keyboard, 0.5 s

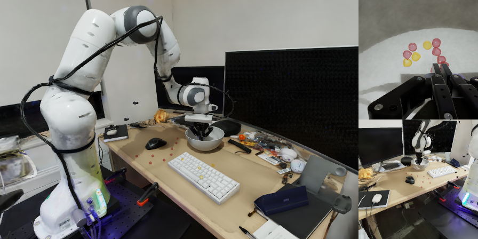R 106 460 919, 0 100 0, -94 0 35, 9. Camera 503, -1 34 94, 100 4 0

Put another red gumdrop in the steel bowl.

> r7 s4 z22
